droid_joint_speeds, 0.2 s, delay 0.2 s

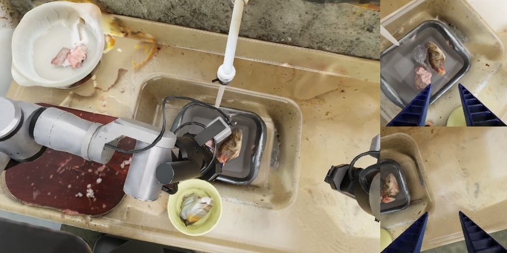R joints -60 -119 57 -101 -110 69 -71, 316 -504 280, 24 -7 -97, -25 -97 1, 57. L joints -92 15 -68 -92 59 69 29, 338 -219 190, 30 -46 -84, -66 -73 17, 50. Camera 198 -178 962, 26 4 -97, 20 -98 1

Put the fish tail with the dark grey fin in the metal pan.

done
